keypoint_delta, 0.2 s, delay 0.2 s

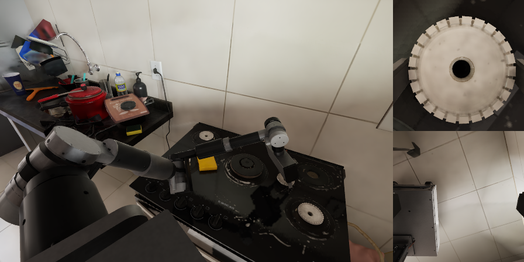R 569 519 -149, 2 100 3, 63 1 -77, 82. L 368 589 529, 40 91 4, 12 -1 -99, 67. Base. Head 51 34. Camera 623, 0 56 83, 100 -1 0

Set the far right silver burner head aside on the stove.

R500500500500500500500500500 L500513501501501488497501516 B500500500 E500500
